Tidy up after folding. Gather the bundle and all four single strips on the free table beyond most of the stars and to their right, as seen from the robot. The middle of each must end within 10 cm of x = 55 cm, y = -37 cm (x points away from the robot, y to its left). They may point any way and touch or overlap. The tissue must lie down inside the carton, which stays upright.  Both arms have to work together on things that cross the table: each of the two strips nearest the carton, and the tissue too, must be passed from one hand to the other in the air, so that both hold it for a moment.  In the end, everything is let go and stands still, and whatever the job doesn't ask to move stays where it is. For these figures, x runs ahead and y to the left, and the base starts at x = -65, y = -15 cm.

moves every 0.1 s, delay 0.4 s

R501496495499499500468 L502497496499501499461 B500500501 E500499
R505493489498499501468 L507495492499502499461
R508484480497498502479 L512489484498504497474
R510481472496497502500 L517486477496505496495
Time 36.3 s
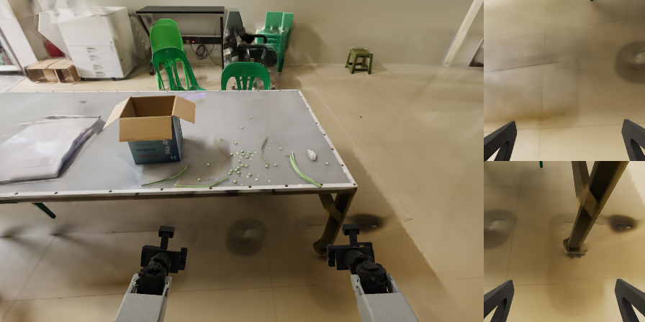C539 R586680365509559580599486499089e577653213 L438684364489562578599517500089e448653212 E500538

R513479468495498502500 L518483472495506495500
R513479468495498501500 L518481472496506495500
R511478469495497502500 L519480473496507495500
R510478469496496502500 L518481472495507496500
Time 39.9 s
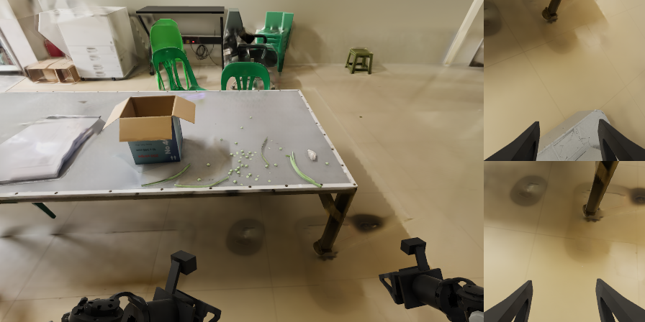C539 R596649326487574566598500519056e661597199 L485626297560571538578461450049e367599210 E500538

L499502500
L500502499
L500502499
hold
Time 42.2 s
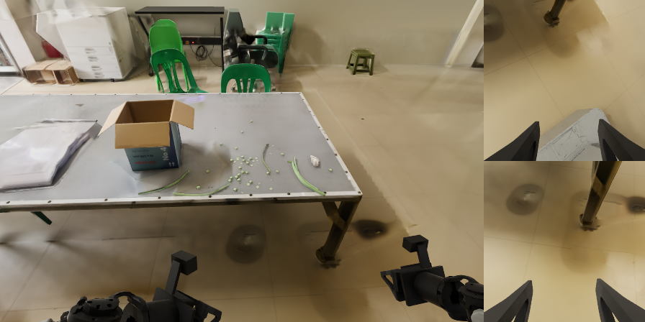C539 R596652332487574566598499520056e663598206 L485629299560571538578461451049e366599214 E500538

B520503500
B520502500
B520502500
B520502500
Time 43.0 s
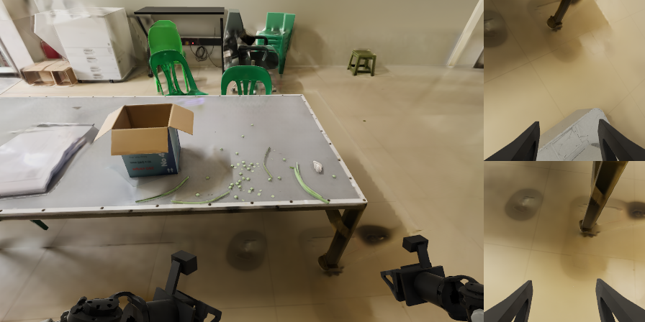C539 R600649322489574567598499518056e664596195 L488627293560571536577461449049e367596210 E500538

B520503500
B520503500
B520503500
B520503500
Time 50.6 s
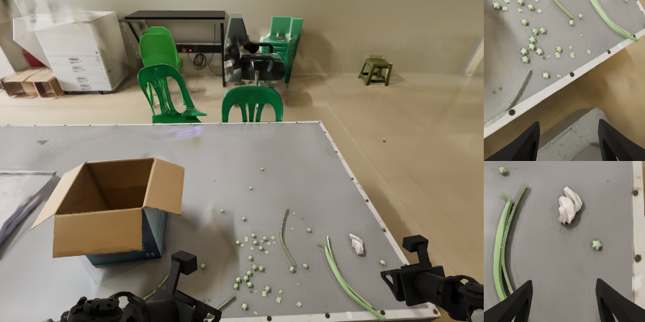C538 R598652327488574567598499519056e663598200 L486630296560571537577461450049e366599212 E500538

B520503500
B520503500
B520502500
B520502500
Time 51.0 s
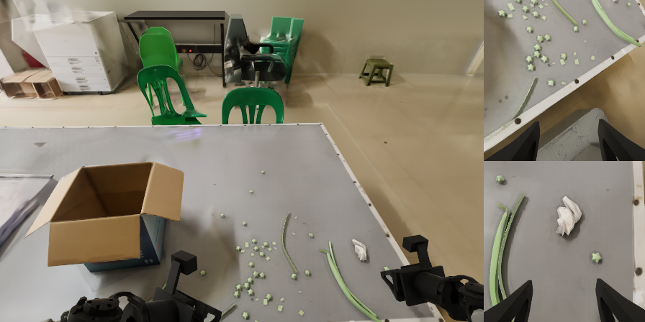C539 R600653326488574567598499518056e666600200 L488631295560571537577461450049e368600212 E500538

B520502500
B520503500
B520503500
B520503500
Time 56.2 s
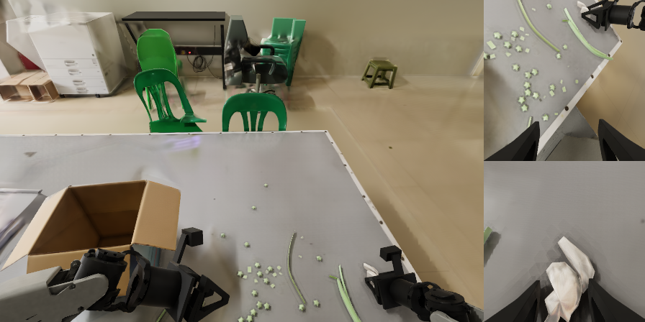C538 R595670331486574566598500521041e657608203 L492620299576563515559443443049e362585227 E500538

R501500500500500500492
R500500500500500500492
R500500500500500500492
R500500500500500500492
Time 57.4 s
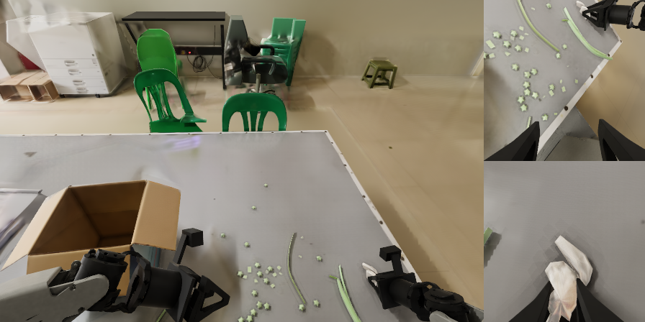C538 R596670331487575565598499520020e657608203 L492621299576563515559443443049e362585227 E500538

R466480487508488500500 L498498502
R465483485507488500500 L499497503
R465483486507488500500
R465482488508488500500
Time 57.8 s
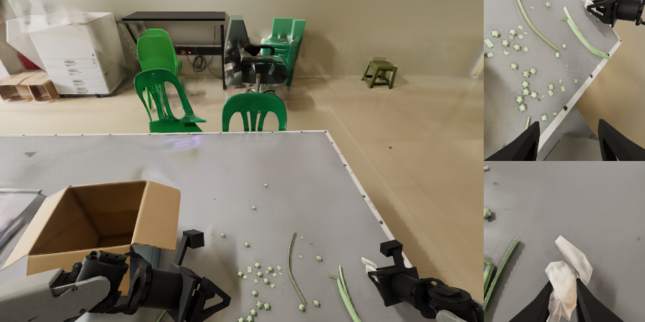C538 R589659330482570570596496528020e660604204 L492622298576563514559442443049e362584227 E500538

R465481488508487500500
R464481488507487500500 Le498493502
R465479490508488500500e499502502 L500498501500501499495e498493503
R465478490509488500500 L500495504500502498495
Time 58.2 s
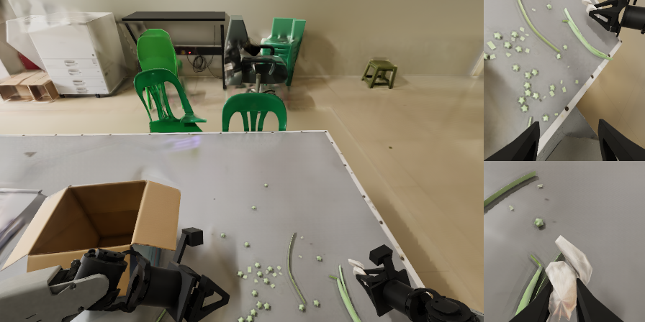C538 R577654324472563572590491543020e661601204 L492621299576563515559443443049e362583228 E500538

R464480488508488501500 L502492508498504496500
R463480487508488501500 L504493507495507495500
R465478490509488501500 L506491510495508493500
R465478490508488501500 L507489510495508492500e506507517
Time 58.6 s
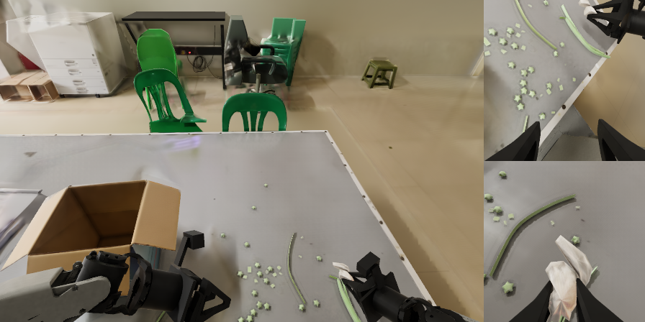C538 R566648321462557573583485554020e662601205 L492621298577562514557441443047e362582229 E500538

R465478489508488501500 L506490510495508493500e506504519
R464477489509488501500 L506488511495509493500
R464478489508488501500 L505487514496508494500
R464478489508488501500 L508488512496508493500
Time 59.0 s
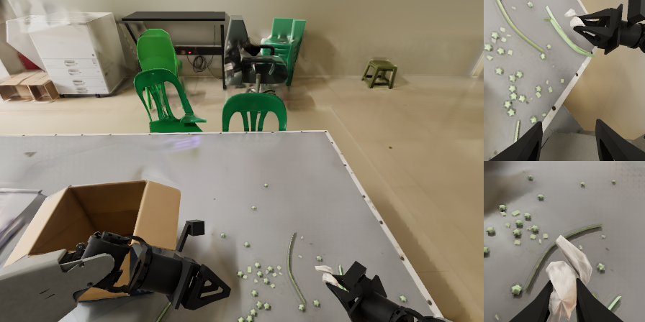C538 R553642316451550571573479565020e661603206 L494617301583556503547434442045e363585232 E500538

R465477489509488500500 L509493507496507494500e507501520
R465477489509488500500 L509495506497505495500e504495520
R466478490508488501500e488517509 L509499504499503498500e502491516
R471480492507490501500e488516508 L508497504
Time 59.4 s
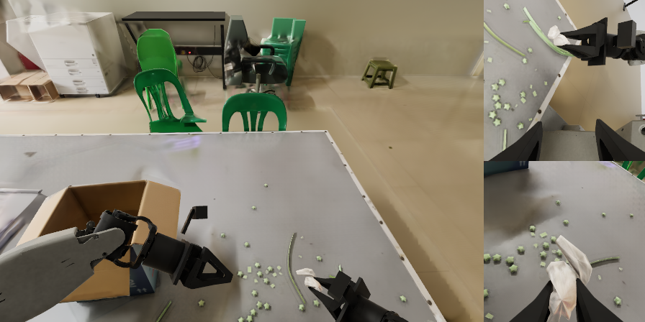C538 R538635311439542567560470574020e658606210 L496612305588546487531424443045e366588239 E500538

R476484492505492502500 L507499503
R480487492504493501500 L507501500
R484488494504495501500 L507503498e500491508
R486489495503496501500 L506504498e498488509
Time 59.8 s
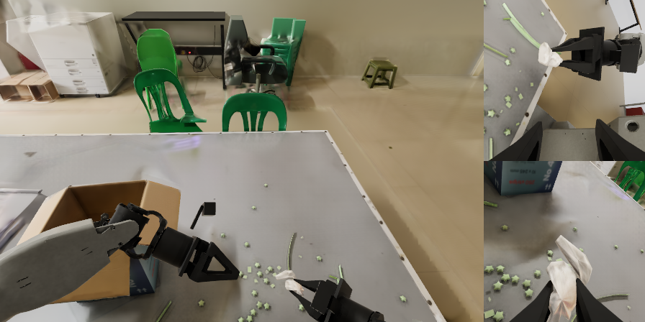C538 R528630308430537562549462578019e656611213 L499612305589542481525421444045e368588244 E500538

R488491495502496501500 L504501500
R490492495502496500500 L502496503
R492493496502497500500 L502498502
R491493496502497501500 L502503499e499491505
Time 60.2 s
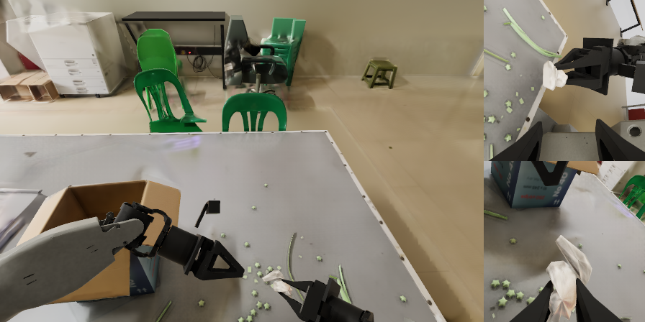C538 R521626306425533558543458580019e653614215 L502614305589542481525421444045e369587247 E500538

R491493495502496501506 L503503499e498489506
R491493495502497501500 L502500500
R495495497 L501496503
R496496497
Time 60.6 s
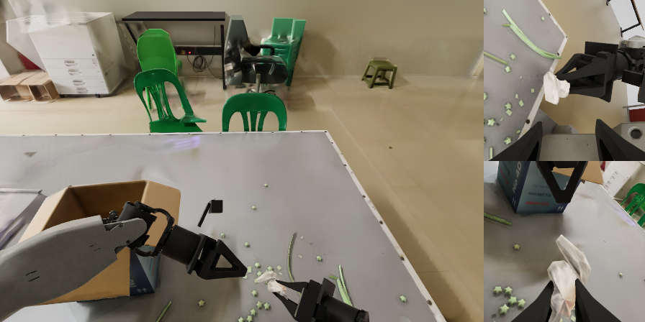C538 R518625305424532556540456580018e652615217 L502612306589542482525422443045e368585248 E500538

R497497497
R498497497
R498497497
R498497498
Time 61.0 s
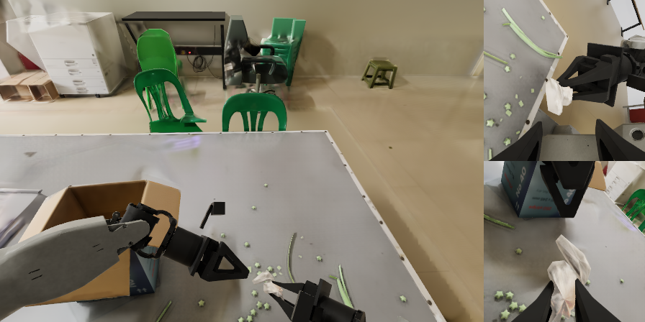C538 R516624304422531555539454580018e651616217 L503613306589542482525422443045e368583250 E500538

R498498498
R499498499
hold
hold
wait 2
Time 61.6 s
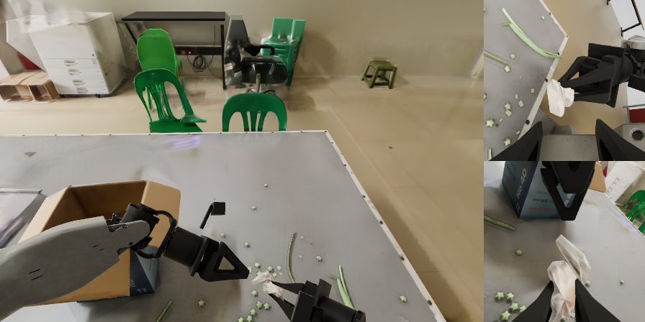C538 R516623304422531555539454580018e651616217 L503613306589542482525422443045e368583250 E500538

L502502501
L505505501
L512510500
L518513500
L522513498499501499500e510505518
L522512495e509502518
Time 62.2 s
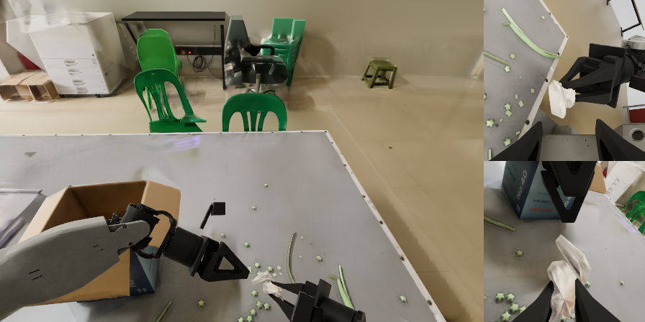C538 R516623304422530555538454580018e651616217 L503613306589542482525422443045e369584251 E500538

L515506498
L510497504
L504498502501500500495
L501500501500500500495
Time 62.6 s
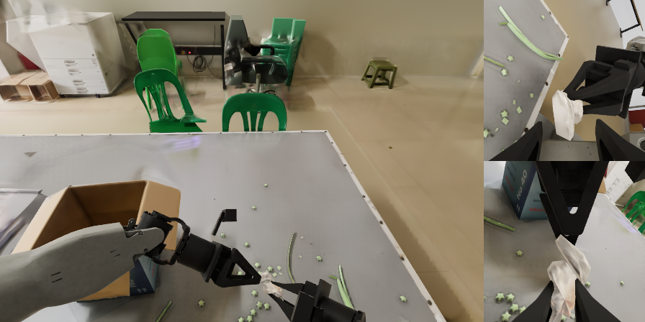C538 R516623304422530555538454580018e651616217 L509619304589541481525421444045e371586254 E500538

L500500501500500500492
L500500500500500500492
L500500500500500500492
L500500500500500500492
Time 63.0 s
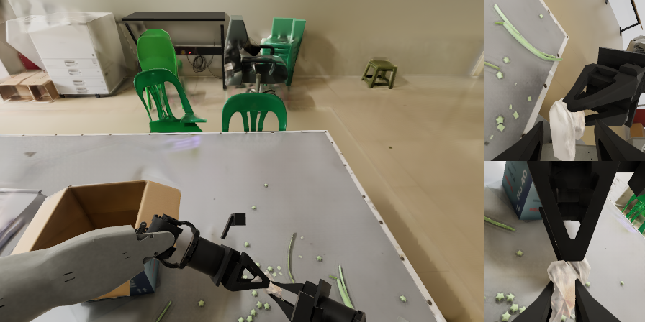C538 R516623304422530555538454580018e651616217 L513619304589541481524421443042e373587257 E500538

L500500500500500500492
L500500500500500500492
L500500500500500500492
L500500500500500500492
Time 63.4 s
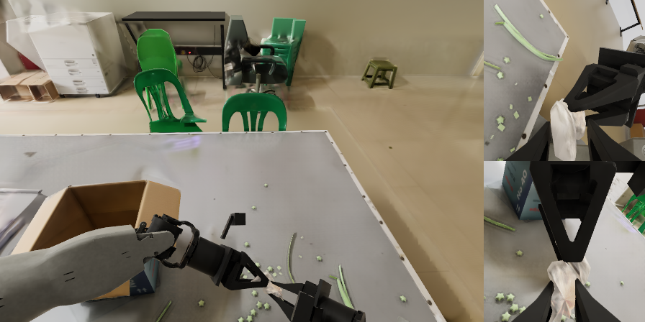C538 R516623304422530555538454580018e651616217 L513620305589541481525421443028e373587257 E500538

L500500500500500500492
L500500500500500500493
L500500499500500500495
L500500500500500500495
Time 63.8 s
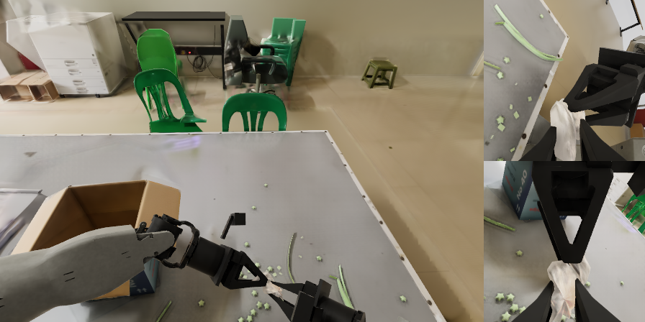C538 R516623304422530555538454580018e651616218 L513620305589542481525421443015e373587257 E500538

L500500500500500500495
L500500500500500500495
L500500500500500500506
hold
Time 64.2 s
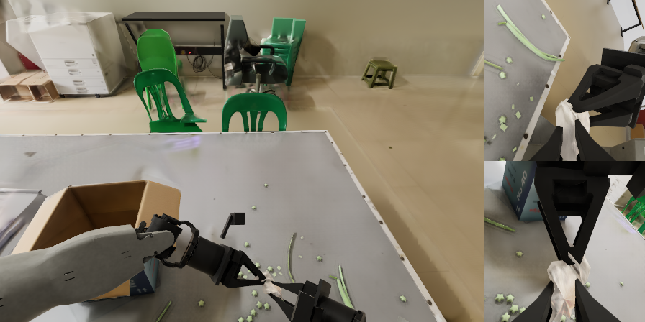C538 R516622304422530555538454580018e651616218 L513620305589542482525421443009e373587257 E500538

hold
hold
R500500500500500500521
R500500500500500500521
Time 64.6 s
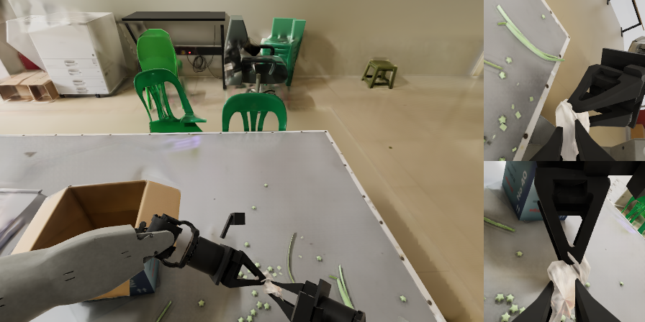C538 R516622304422530555538454580018e651616218 L513620305589542482525421444009e373587257 E500538

R500500500500500500514
hold
hold
hold
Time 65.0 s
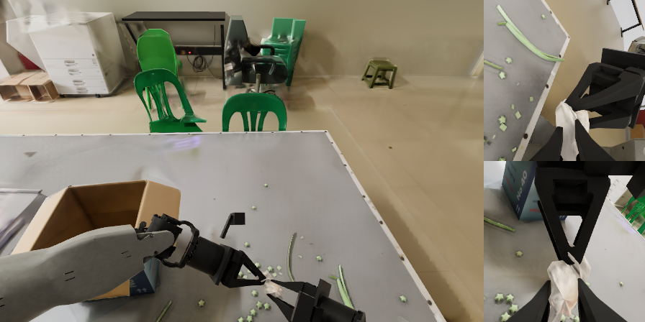C538 R516622304422530555538454580036e651616218 L513620305589542482525421444009e373587257 E500538

hold
R504501499 L496498501
R508503498 L492496501
R518507495499500499500 L483488505502501502500e491479498
R527511492 L473481509504502504500e487471495
R530512491497502497495 L469471513507504505500e486467495
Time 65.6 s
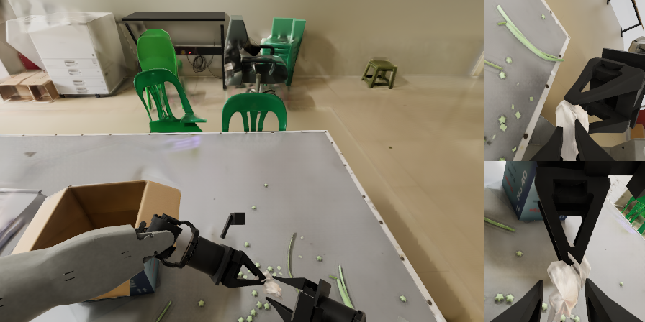C538 R516622304422530555538454580037e652615217 L513620305589541481525421444009e372585257 E500538

R528514490495502496495 L469468515509503506500
R523511491495502497495 L473472513508503506500
R523511492494503497500 L475474510507504506500
R523512492493504496500 L474474510508504506500
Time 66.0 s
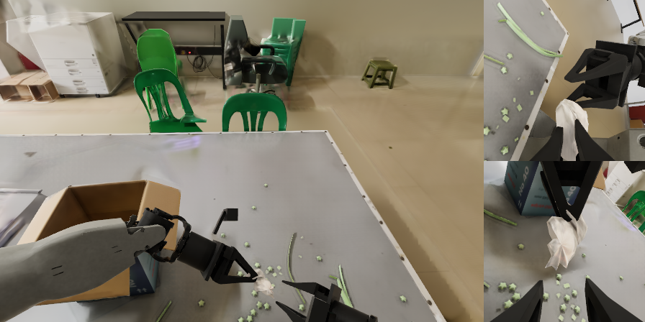C538 R522625302422531554538455581036e657609214 L507616306588544480525423442009e370581256 E500538

R523512492492504495500 L474473511508503506500e492474495
R524512492492504495500 L473472512508503506500e492468495
R525513492492504495500 L470470513509504507500e492459495
R523513492492504495500 L469468514509504507500e492457495
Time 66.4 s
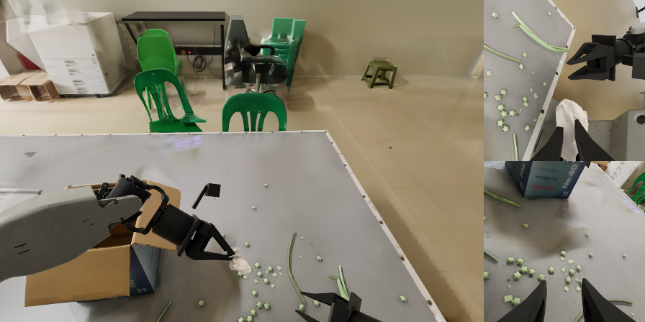C538 R531629299425538555540460582031e664597211 L496605310583552480527431432009e366572254 E500538

R526514491491504494500 L461466518511505508500e492455492
R530514491490505494500 L452466522513506510500e491456488
R523511493493504495500 L456470520512505509500e492463488
R524513492493504494500 L449476522513506510500e492471485
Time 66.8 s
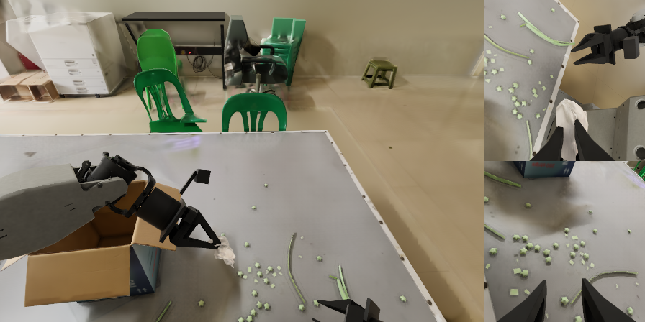C538 R541634296431549554543468584031e669584211 L489598312579558480527438426008e364563252 E500538

R527514491490505495500 L443481524514506510500e492479483
R534517489488505493500 L439487527514506511500e492487482
R537517491489505492500 L444492526512504509500
R536517491489506492500 L456499520509502506500
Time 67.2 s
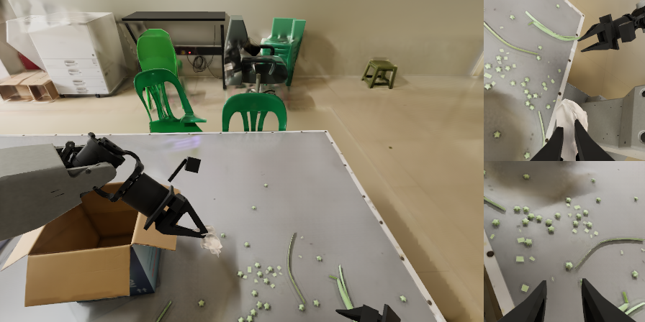C538 R550638294437558552546474585031e673572212 L483594315575563481527444421008e363557251 E500538

R537517491489506492500 L464503515507503505500
R537517492489506493500 L466503514507504506500
R537518490489506493500 L466501515507504505500
R537517491489506492500 L464500516508503505500e498505493
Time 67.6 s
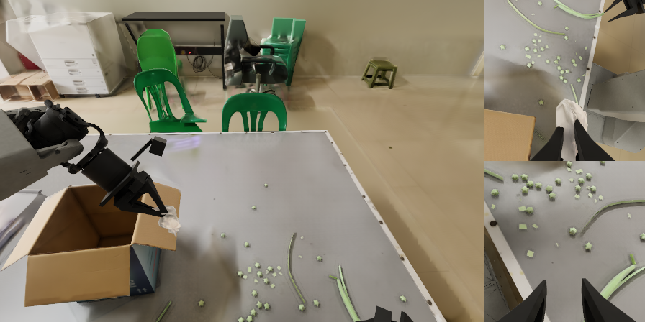C538 R561643290446570547551483584031e675558215 L463590324565575487527461412008e361552246 E500538

R536516491489506492500 L463502515507503505500e498507492
R535517493489506493500e498479508 L461507514507503506500
R534519493490506494500e498485507 L461511514506503506500
R526524492492504495500 L464509512506503506500
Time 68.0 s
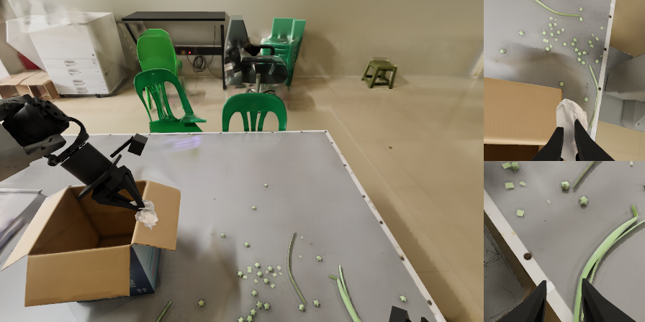C538 R576651286457582538558493581031e675544218 L449591330558581491523473406008e360552243 E500538

R517525495495502496500 L465503514507504506500
R507521496497501499500 L467502513506503505500
R501514496 L471501512505503504500
R500509499 L476502509505502503500
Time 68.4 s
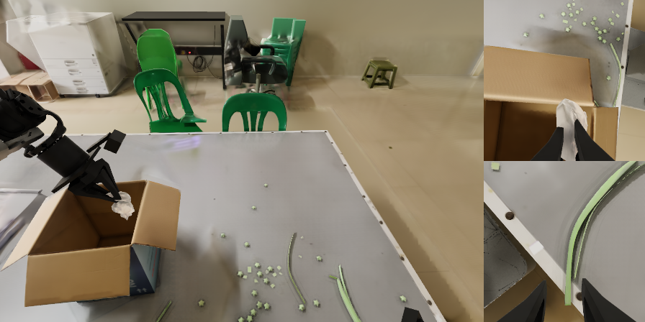C538 R587656284466589531563497577031e675539220 L436593335551586496520483403008e359553241 E500538

R501505500 L481502507504502503500
R501503499 L484501505503501502500
L487501505502501502500
L490501504502501502500
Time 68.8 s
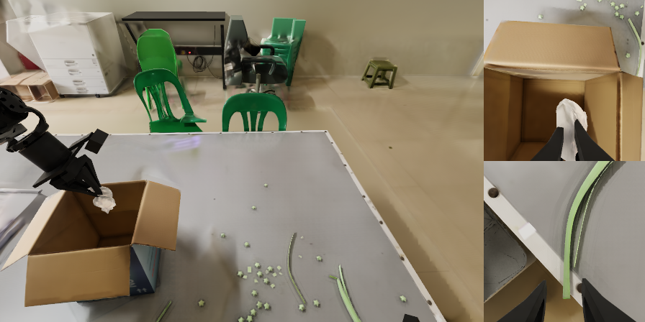C538 R590663282468590528565500576031e675544218 L424594340546589500516492402008e359553239 E500538

L491501503
L493500503501501501500
L492501503502501501500
L492500503
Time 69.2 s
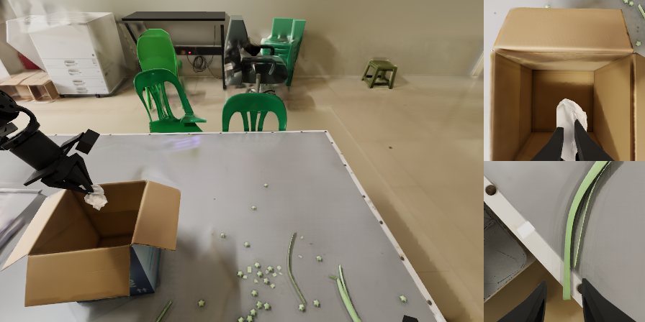C538 R590664282468591527565500576031e675546218 L419594342543590503514497401008e358553238 E500538

L493500502501500501500
L494501502
L497500501
hold
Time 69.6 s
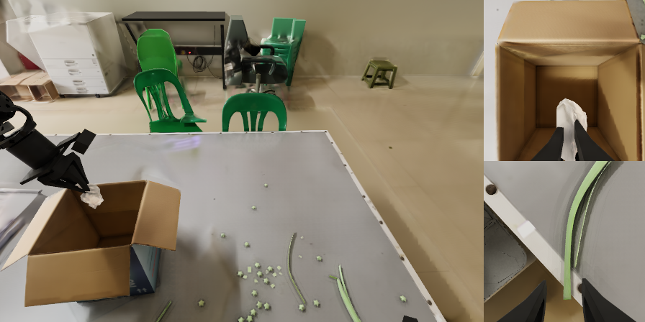C538 R590665282468591527565500576031e675546218 L416595343542591504512499401008e358553238 E500538

hold
hold
R501504500 L498506499500500502500
R502508500500498500500 L498512498500500504500
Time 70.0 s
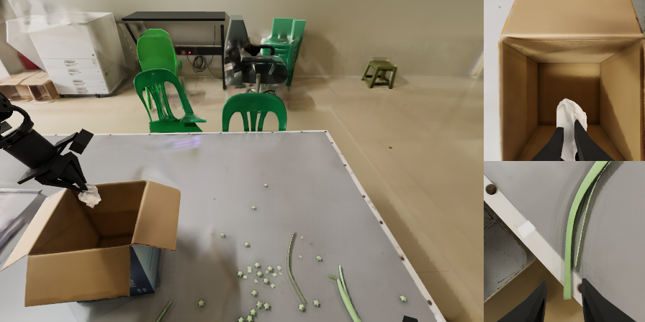C538 R590665282468591527565500576031e675546218 L415595343541591505513500401008e358553238 E500538

R502513500 L497525496499500506500
R501517499500498500500 L497533495499501507500
R499514499 L497540495498501508500
R498510499 L497540496498500508500
R498504500500500501495 L497538498498500507500
R499501501500500500495 L499538499498500507500e503513506
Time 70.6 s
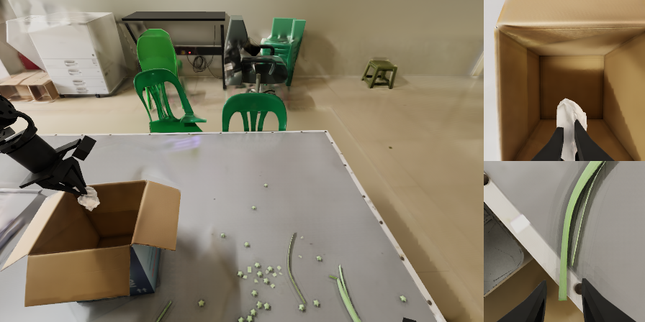C538 R591669282468591527562499578031e675549217 L412602343534594506512502401008e358554238 E500538

R499500500499500500495 L498539499498500507500e503515507
R498500499499500501495 L496545498498499508500e503516507
R498500499500500501495 L495553496497500509500
R498500499500500501495 L497555494496500509500
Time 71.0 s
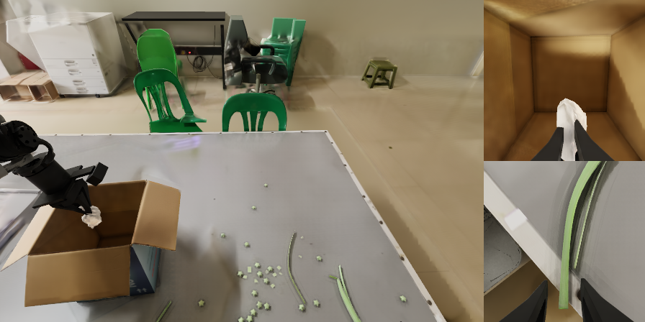C538 R591671282468591527562499578026e675553216 L410616342524597503512500401008e359556239 E500538

R499500500500500500495 L498548494497500508500
R499500500500500500495 L498538498499500507500
R499500500500501500495 L497536501499500507500
R499500500500501500495 L497537500498500507500e506518510
